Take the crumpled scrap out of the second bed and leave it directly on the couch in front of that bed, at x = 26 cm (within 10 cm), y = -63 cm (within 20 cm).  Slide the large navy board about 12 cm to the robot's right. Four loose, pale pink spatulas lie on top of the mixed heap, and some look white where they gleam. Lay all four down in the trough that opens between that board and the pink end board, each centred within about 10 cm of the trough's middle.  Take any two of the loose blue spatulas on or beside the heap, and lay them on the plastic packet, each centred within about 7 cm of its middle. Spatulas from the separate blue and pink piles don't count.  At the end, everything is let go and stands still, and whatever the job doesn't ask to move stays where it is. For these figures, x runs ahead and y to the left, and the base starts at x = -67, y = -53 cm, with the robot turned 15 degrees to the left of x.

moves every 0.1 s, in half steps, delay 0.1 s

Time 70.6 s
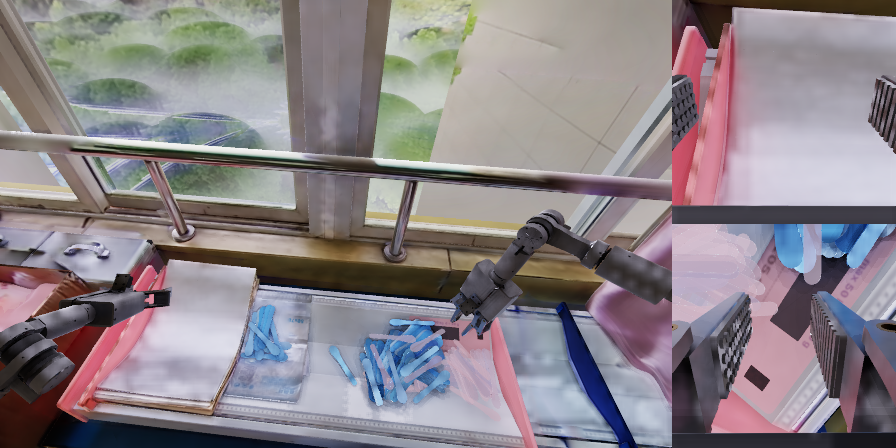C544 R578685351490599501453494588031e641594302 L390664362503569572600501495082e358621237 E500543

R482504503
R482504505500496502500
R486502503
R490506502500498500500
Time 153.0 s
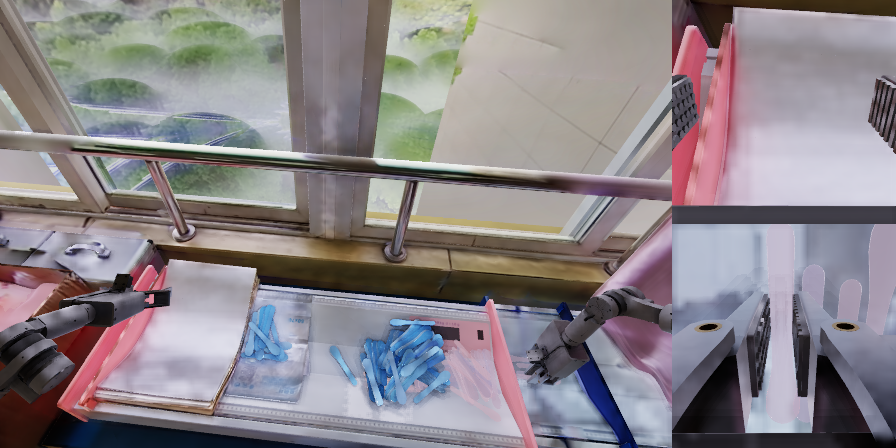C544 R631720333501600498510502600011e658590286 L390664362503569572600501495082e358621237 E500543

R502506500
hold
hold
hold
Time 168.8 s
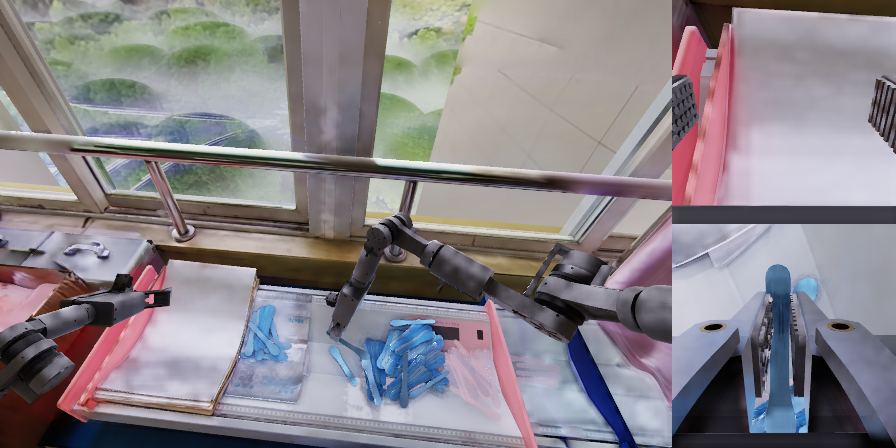C544 R499687346478597493550518585009e577602311 L390664362503569572600501495082e358621237 E500543

R475500513496516502500e486486511
R479500515498516504500
R477500513498518504500
R476500511496518502500
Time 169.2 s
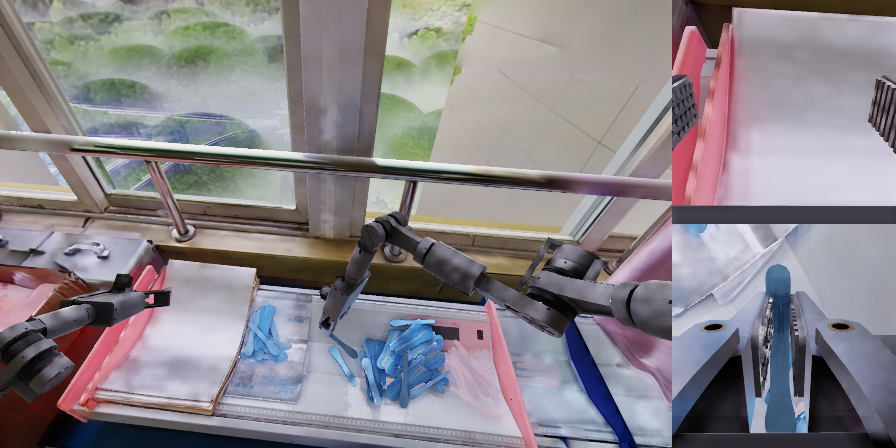C544 R494687349475597494559520578009e574600312 L390664362503569572600501495082e358621237 E500543

R475500513496518502500
R475500513498518504500
R475498513498518504500e488488507
R474500511496518504500e486482511
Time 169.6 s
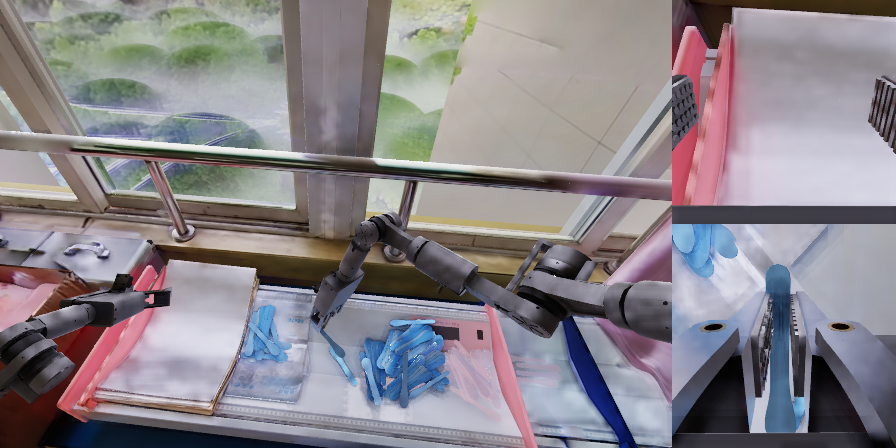C544 R489687351472596496570523568009e570599312 L390664362503569572600501495082e358621237 E500543

R477500513498518502500
R477500513498516502500
R475500513498516504500
R477500513496520504500
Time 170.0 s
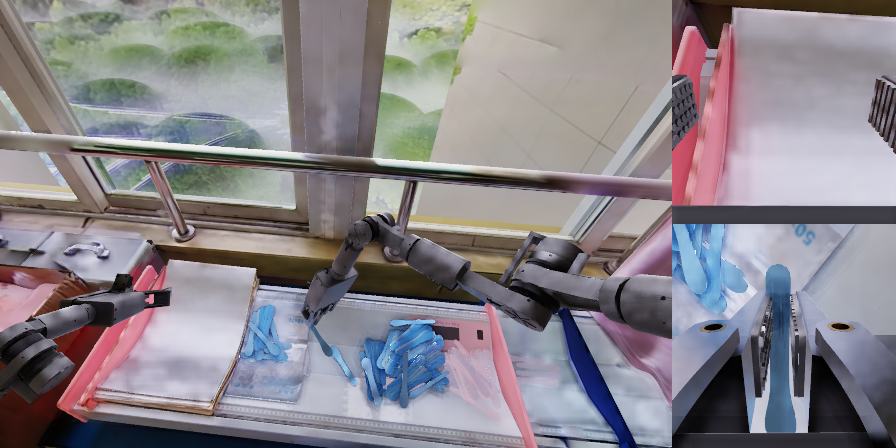C544 R483687354469595499578526557009e567597312 L390664362503569572600501495082e358621237 E500543

R476502511496520502500
R475502513498520502500
R478502509498516504500
R480506509496516504500e488486507
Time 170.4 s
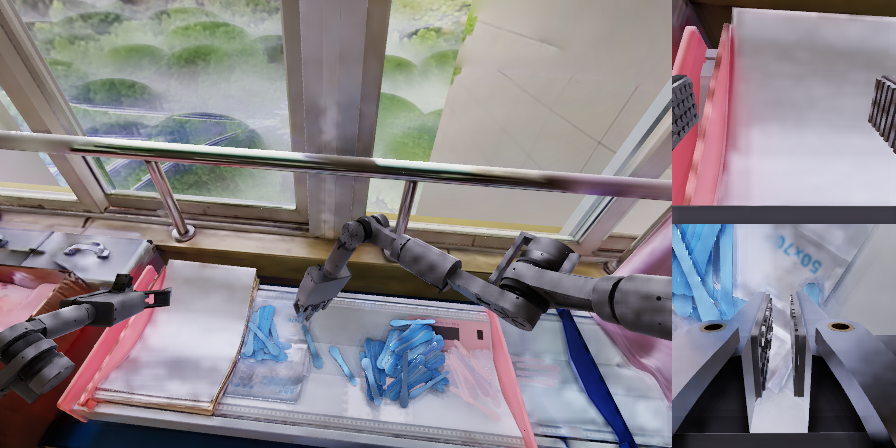C544 R478687358467594502585529543009e562595312 L390664362503569572600501495082e358621237 E500543

R478510511496522504500e482482505
R479510513498524502500
R482516509498514502500
R486520505498506502500
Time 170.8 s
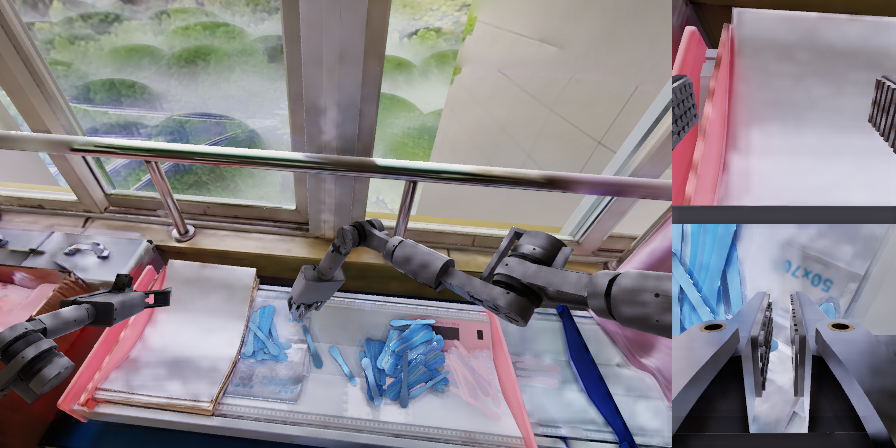C544 R474690360465594505590532530009e558593312 L390664362503569572600501495082e358621237 E500543

R488518503
R488514503498504500500
R490512504
R492512502500504500500
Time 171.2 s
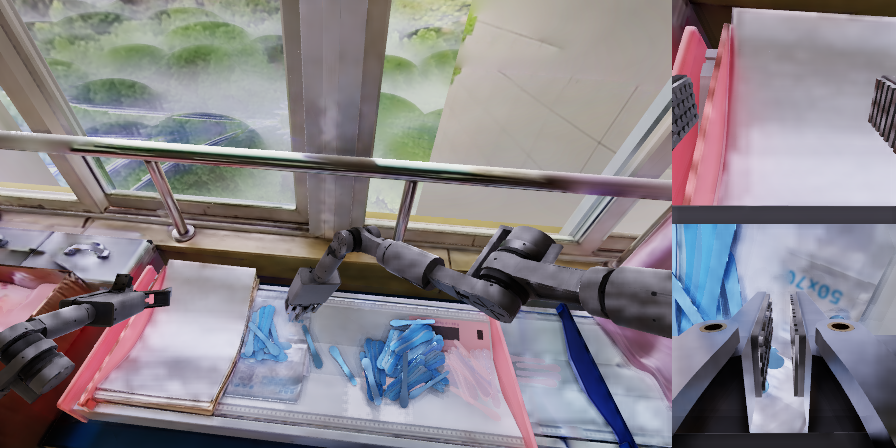C544 R472693361465593505591533526009e552589311 L390664362503569572600501495082e358621237 E500543

R494512500
R498512498
R498510500
R498510500
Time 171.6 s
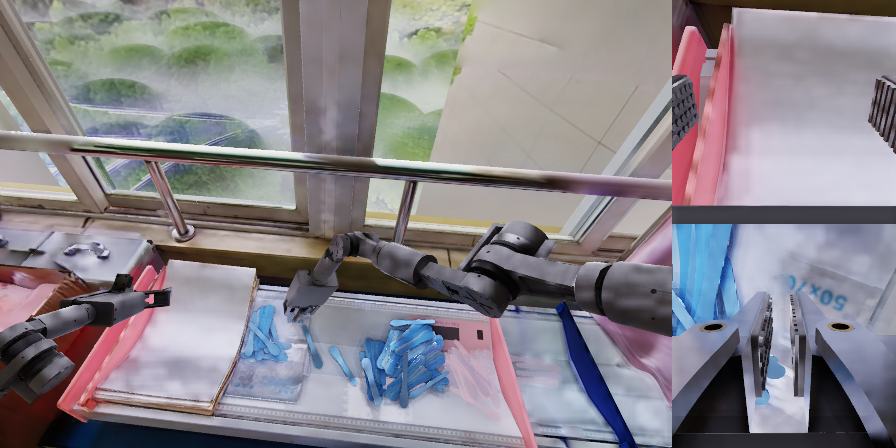C544 R471696362464593506591533525009e548586311 L390664362503569572600501495082e358621237 E500543

R498510498
R498512500
R498512500
R498510502
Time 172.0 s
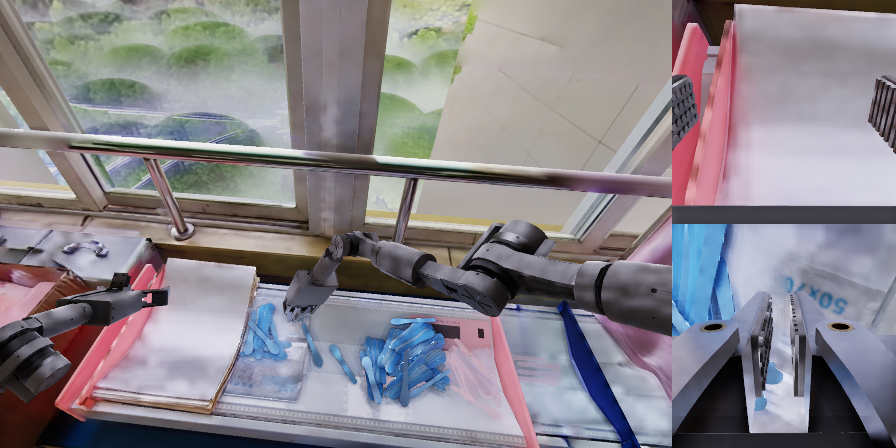C543 R476695365465593506591533525009e553584315 L395662364502570572600501497082e364620239 E500543

R500510500
R500510500 L500494498
R498510500 L500494498
R498512500
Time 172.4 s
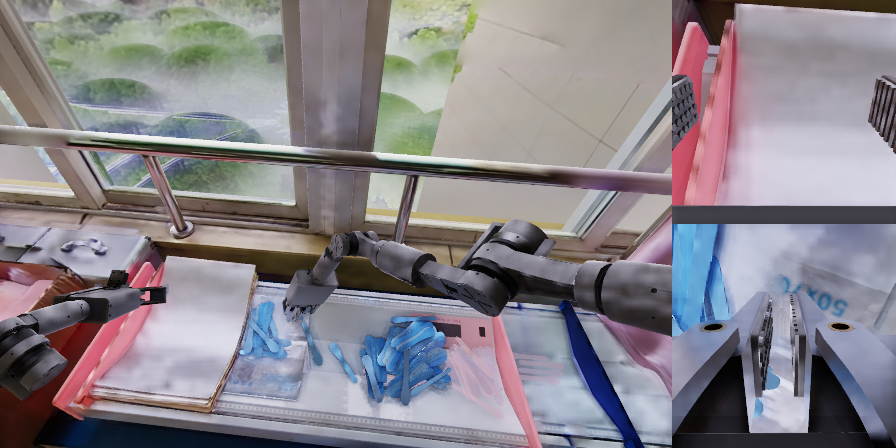C544 R475696363465593506591533525009e552586312 L395661362502569572600501496082e362622238 E500543

R498510500
R498512500
R500508500 L500496500
hold
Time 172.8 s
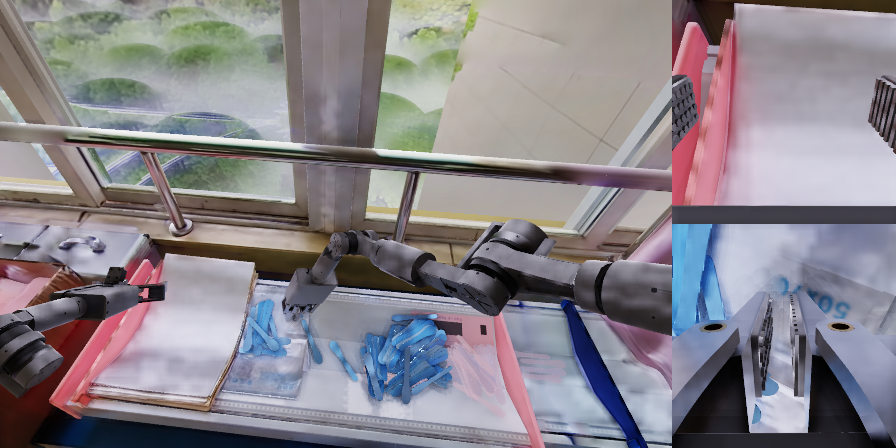C544 R480700364465593505591533526009e557590314 L399663362502569572600501497082e367626239 E500543

L500494498
L500496500
hold
hold
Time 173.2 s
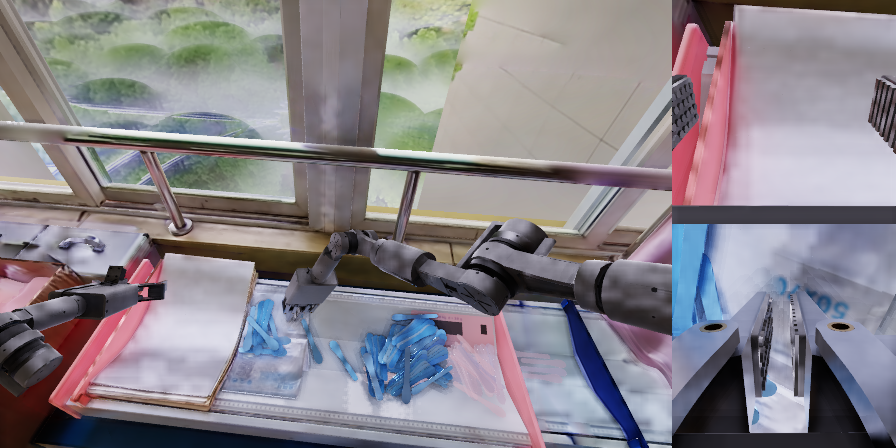C544 R480699364465593506591533526009e558591314 L399662362502569572600501497082e367626240 E500543

hold
hold
R515478481502494496515
R533456461502488492515
R539482467504486492510
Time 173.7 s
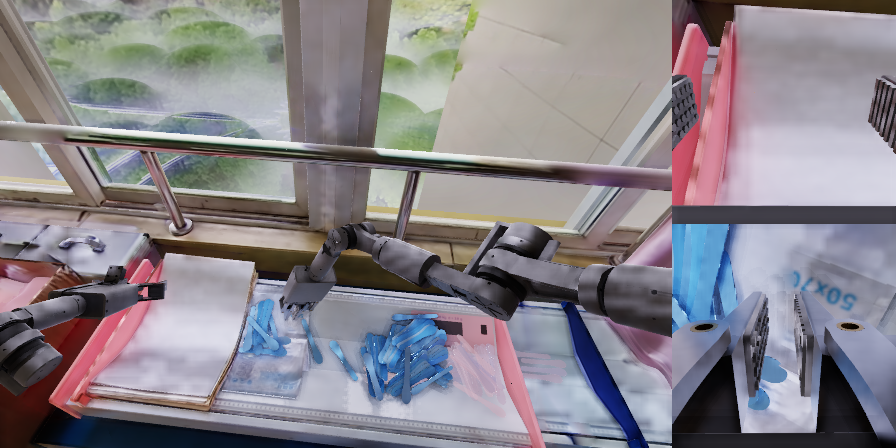C544 R480694361466594505591532528018e563594314 L399662362502569572600501497082e367626240 E500543

R528504485504490494500
R520508487502492494500
R518506487502494494500
R516504487502494496500
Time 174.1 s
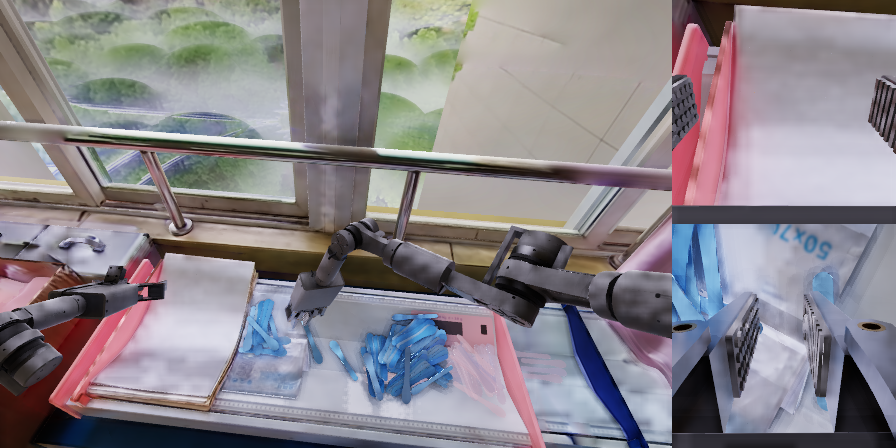C544 R486694356471596504590526536023e572599315 L399662362502569572600501497082e367626240 E500543

R514504490502494496500
R512504494e508492510
R510504494500496498500e510490512
R512504496502494496500
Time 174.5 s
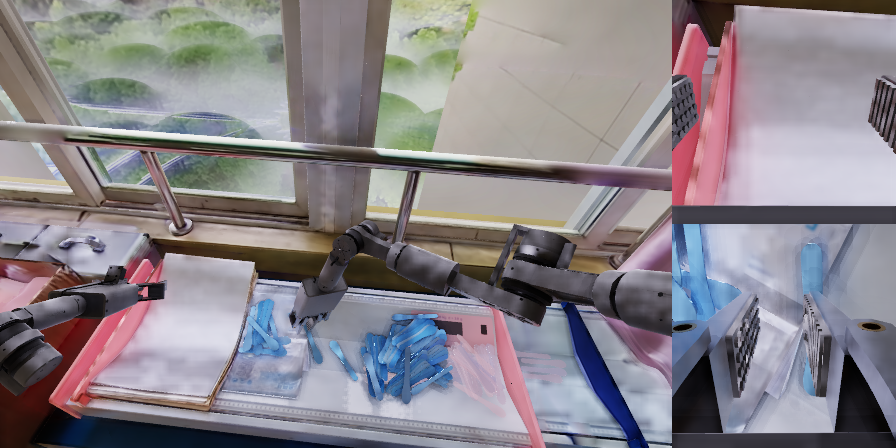C544 R489695354473596504589524539023e574600316 L399662362502569572600501497082e367626240 E500543

R510502494
R508502494502498498500
R508504496502496496500
R508504494
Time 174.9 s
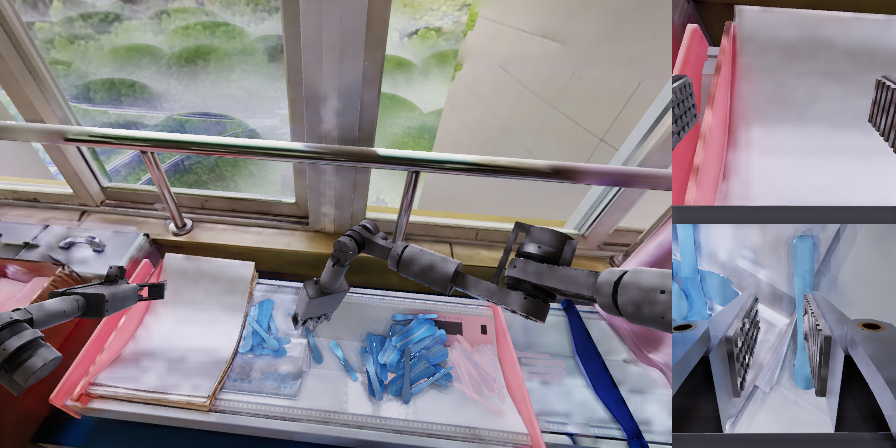C544 R491695353475597504588521542023e575599317 L399662362502569572600501497082e367626240 E500543

R508502494500498498500
R506502496e504492508
R508504496500496498500e504492508
R510502498
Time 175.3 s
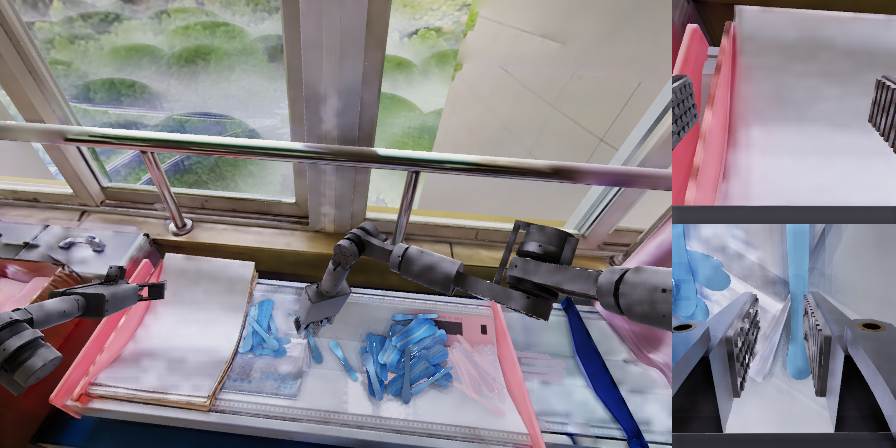C544 R492696351476597504588520544023e576599317 L399662362502569572600501497082e367626240 E500543

R506502496502498498500
R508504496502498498500
R508502496500496498500
R508504494
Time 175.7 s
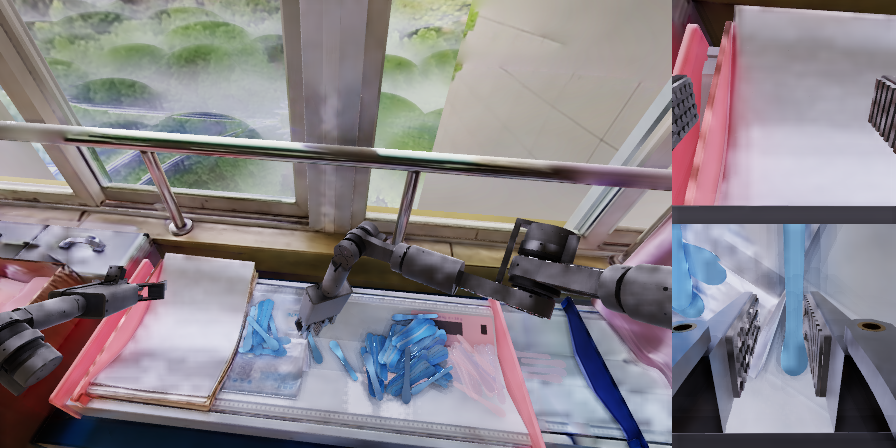C544 R494696350478597504587518546023e577599318 L399662362502569572600501497082e367626240 E500543

R504502498
Re500492506
Re498492506
hold
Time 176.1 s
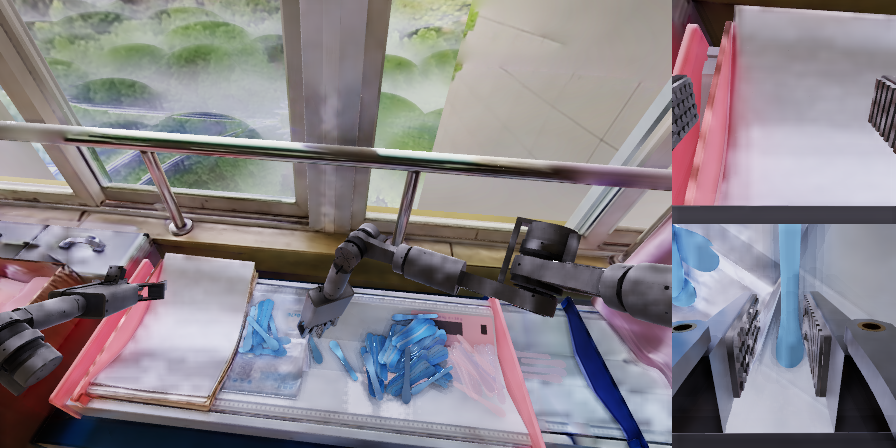C544 R495696349478598503586518547023e578599318 L399662362502569572600501497082e367626240 E500543

hold
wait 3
R506506490500502494507
R509510478500504490507
R507506480500502492506
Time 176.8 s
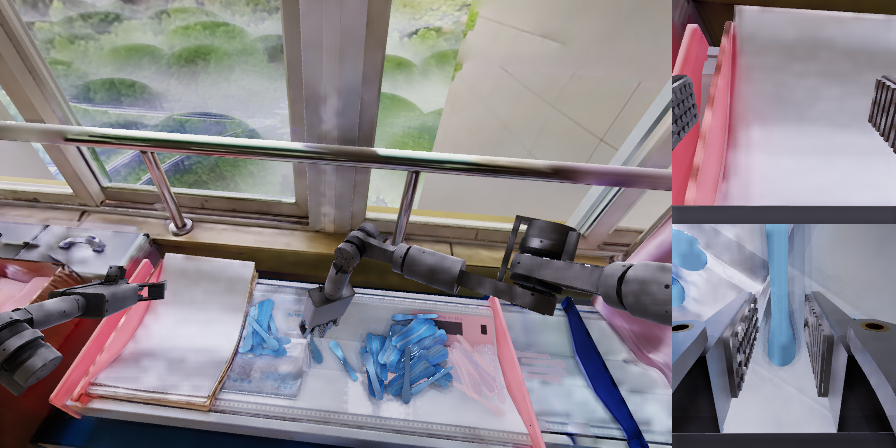C544 R497697349481598504588515545026e577598318 L399662362502569572600501497082e367626240 E500543

R507506480500502492500
R507508480500504492500
R507508480498504492500
R507506482498502492500
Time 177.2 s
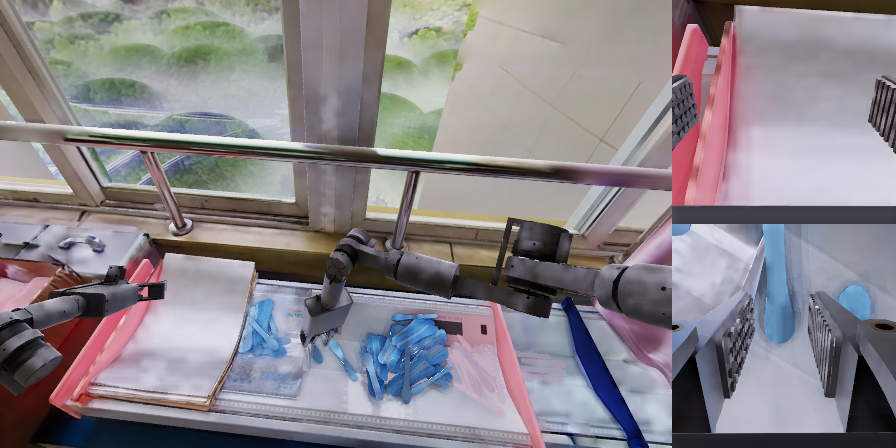C544 R498699344488599503590510543029e575598317 L399662362502569572600501497082e367626240 E500543

R503504484500502494500
R506506486500502494500
R506506486500502494500
R502502492
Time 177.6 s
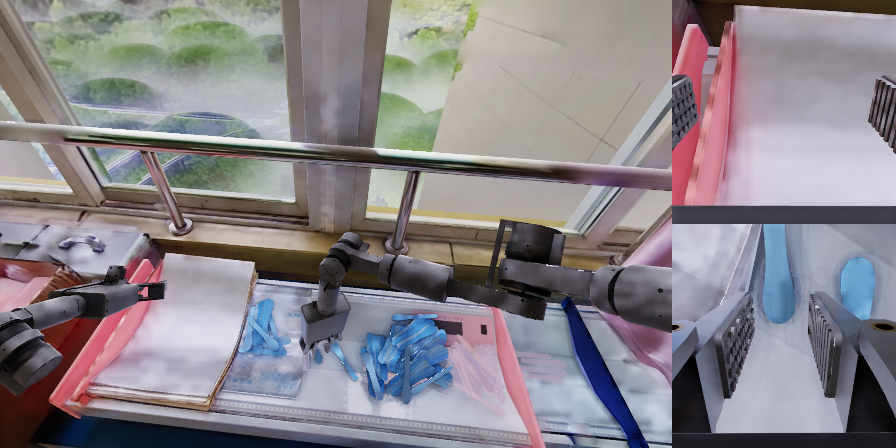C544 R500700340494600503591505541029e572598316 L399662362502569572600501497082e367626240 E500543

R500506494498500498500e492490504
R502510494498502496500e488490502
R504508496
R502506494500500496500
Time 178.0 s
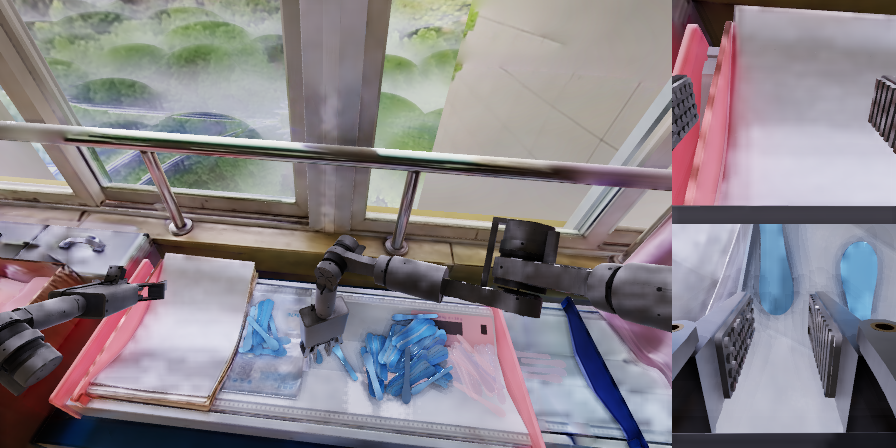C544 R500701339495600502592503540029e570597316 L399662362502569572600501497082e367626240 E500543

R502508494
R500508494498500496500
R502508494
R502506494500502496500
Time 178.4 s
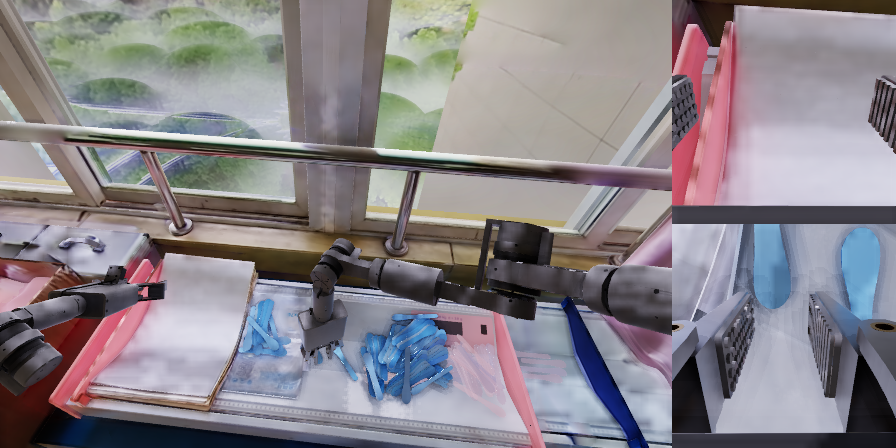C544 R501703338499600501592500539029e567596315 L399662362502569572600501497082e367626240 E500543

R504508494
R500508494498500496500
R502506496
R502506494500502496500
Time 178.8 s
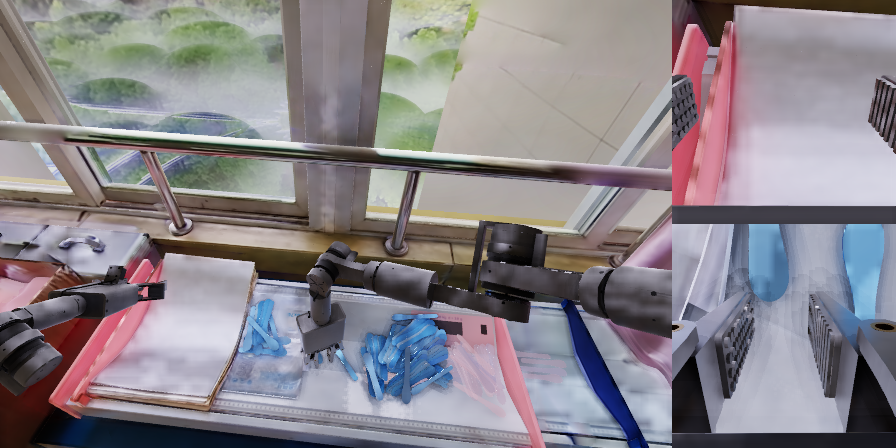C544 R502704337502600500592498539029e565596314 L399662362502569572600501497082e367626240 E500543

R502508494
R500504496
hold
hold
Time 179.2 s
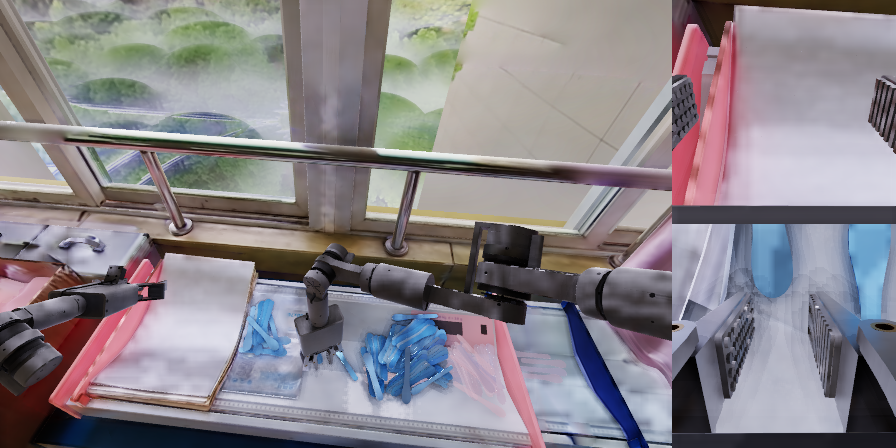C544 R502705336503600501592497538029e563596313 L399662362502569572600501497082e367626240 E500543

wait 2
R498504500
R494508502
R494508502
R494504504
R494504506
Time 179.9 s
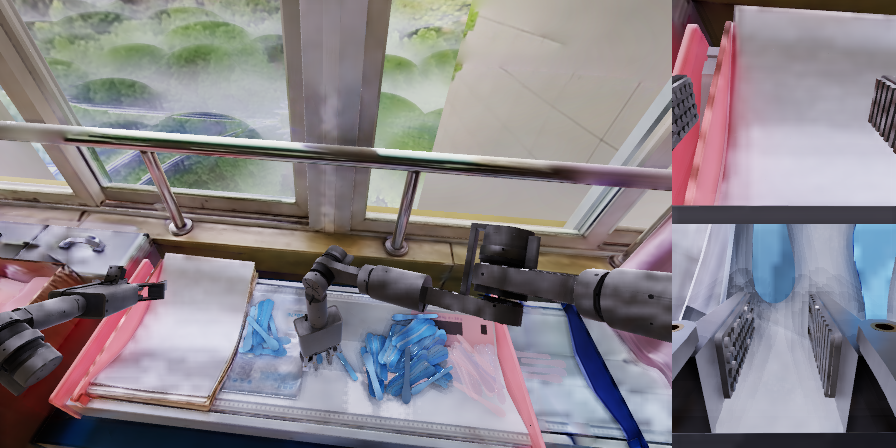C544 R501706337503600501592497538029e562596312 L399662362502569572600501497082e367627240 E500543

R496506506 Le494530514
R496506504
R498504506
R496502508 L500492498
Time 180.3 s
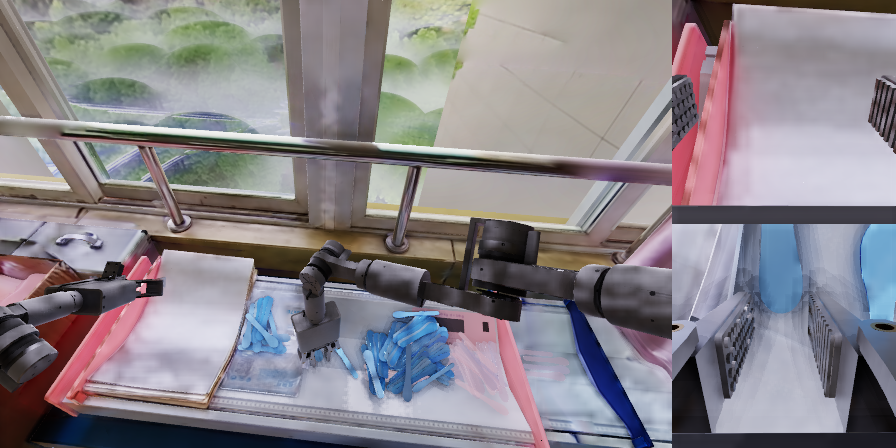C544 R494699333503600501593497538029e555590308 L394654359502569572600501496082e360622238 E500543

R496502508 L500492498
R496502508 L500494500e496512510
R498504506
hold
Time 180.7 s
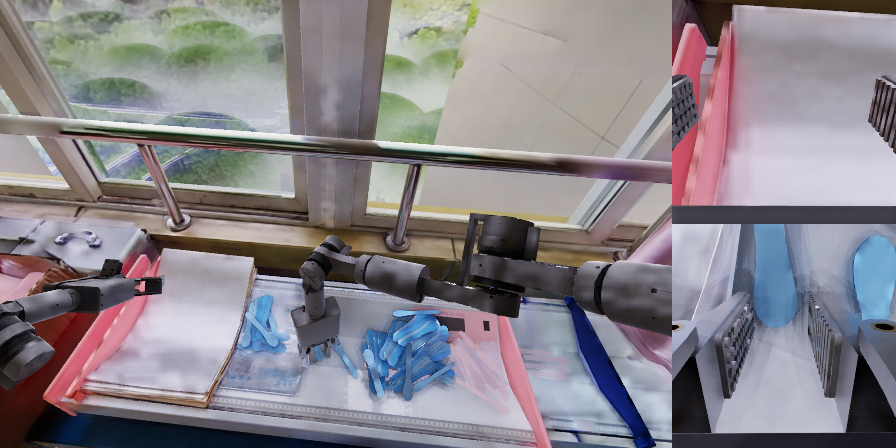C544 R494698335503600501593497537029e555588309 L394653359502569572600501496082e360622239 E500543

R500504500 Le496514510
R498504500 Le496514510
R498506500
hold
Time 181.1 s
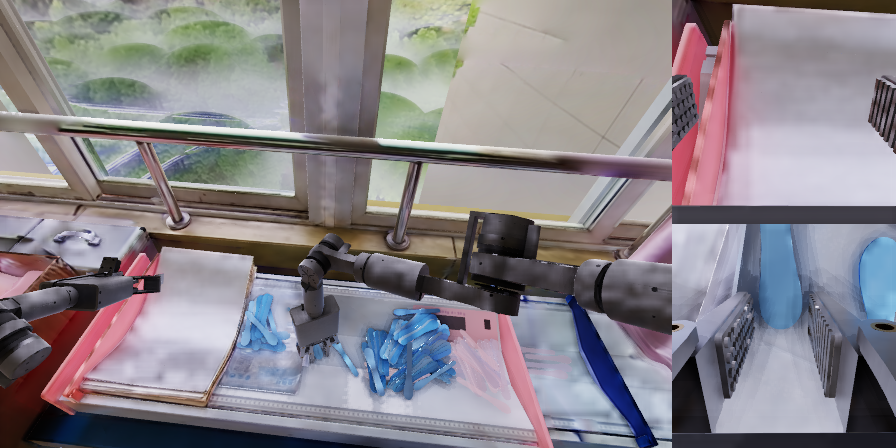C544 R495696339503600501593497538029e555587313 L395650363502569572600501496082e360621244 E500543

R500504500
R500504500
R500504500
R500504500
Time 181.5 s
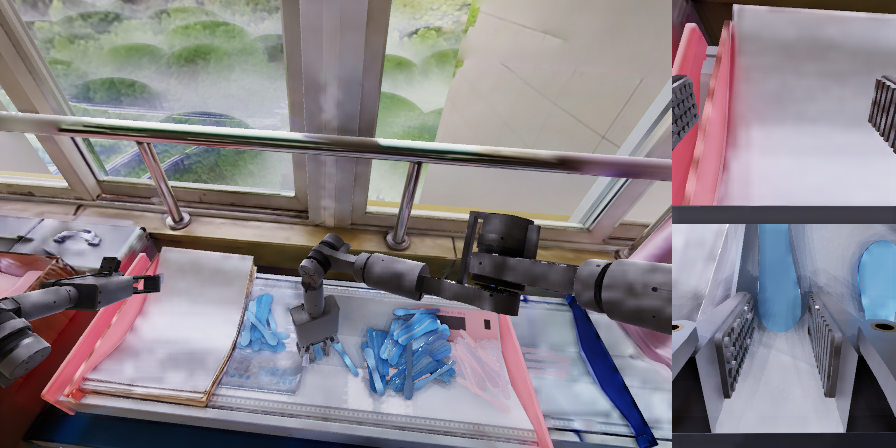C544 R495697339503600501593497537029e555587313 L395650363502570572600501496082e360621244 E500543

R500504500
R500504500 Le496508506
R500504502 Le496508506
R500504502 Le496510506
